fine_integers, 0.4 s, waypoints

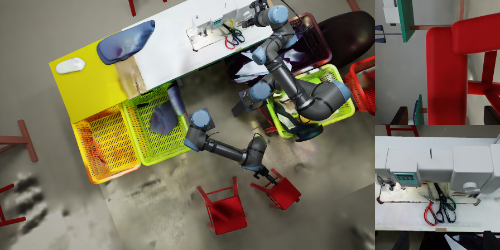R 368 -262 1147, 47 0 -88, 2 -100 1, 87. L -720 -175 340, -95 -31 0, 0 0 -100, 88. Camera -145 281 2401, 10 1 -100, -40 -91 -5
36773,-26193,114749,30468,304,7588,8735,-71997,-17474,34029,-10429,-14360,14345,8760

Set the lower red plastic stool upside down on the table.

36773,-26194,114751,30467,305,7589,8736,-75447,-18352,34229,-10459,-14324,14306,4721
